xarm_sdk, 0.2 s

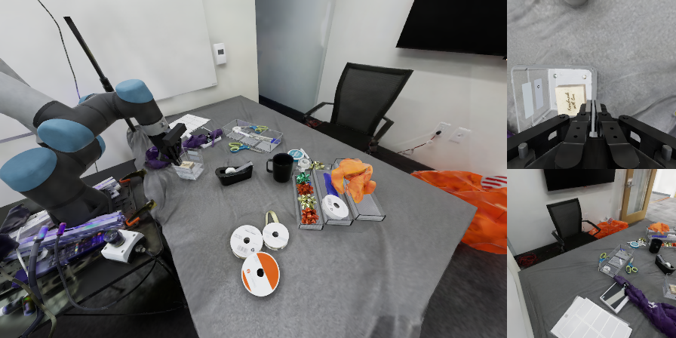R 349 -38 116, 10 7 -99, -79 -60 -12, 3. Camera 311 -657 537, 40 62 -67, 81 -58 -6
arm.set_servo_cartesian([349.2, -37.7, 115.9, -173.2, -0.3, -52.9])
arm.set_gripper_position(30)

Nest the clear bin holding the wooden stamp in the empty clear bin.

arm.set_servo_cartesian([348.4, -37.1, 109.2, -173.3, -0.2, -52.8])
arm.set_gripper_position(0)
